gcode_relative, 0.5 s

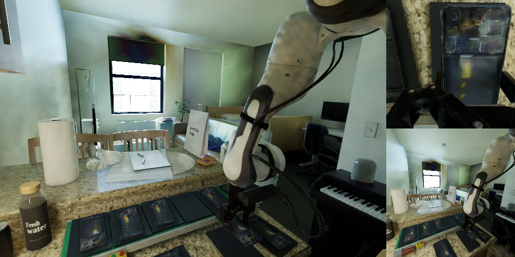R 403 40 88, -3 -1 -100, 2 100 -1, 75. Camera -20 470 547, 85 -48 -20, -48 -87 4

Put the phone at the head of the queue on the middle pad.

G91 G1 X0.2 Y0.0 Z-52.3 A0.3 B-0.2 C-0.2 S62.3
